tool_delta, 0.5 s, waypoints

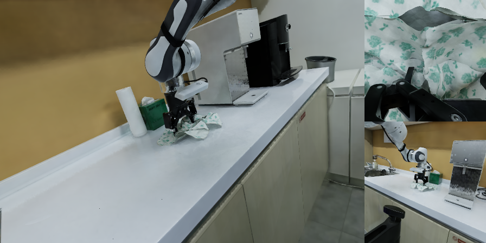R -58 267 693, 0 100 3, -70 2 -71, 83. Camera 276, -8 31 95, 97 25 0

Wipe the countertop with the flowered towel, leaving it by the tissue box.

R500500500500500500500
